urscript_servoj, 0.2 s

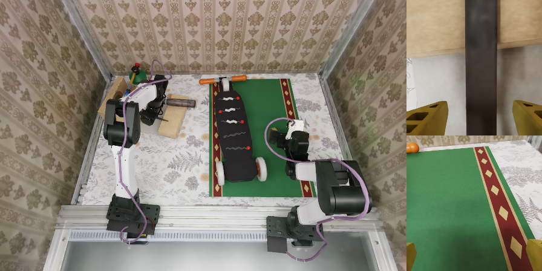R joints 5 89 20 43 5 4, 377 -287 82, 90 -2 -43, -2 -100 -1, 93. L joints -5 126 96 -57 -22 -82, 433 328 39, 8 37 -92, 98 -22 -1, 54. Camera -149 -9 938, 48 7 -87, 10 -99 -3
servoj([0.0868, 1.5447, 0.3558, 0.7468, 0.0941, 0.0632]) # right
rq_move(0) # right
servoj([-0.0935, 2.2066, 1.6794, -0.9968, -0.3849, -1.4275]) # left
rq_move(108) # left

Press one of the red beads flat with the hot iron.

servoj([-0.0938, 2.1745, 1.6658, -0.9877, -0.3811, -1.4282]) # left
rq_move(107) # left
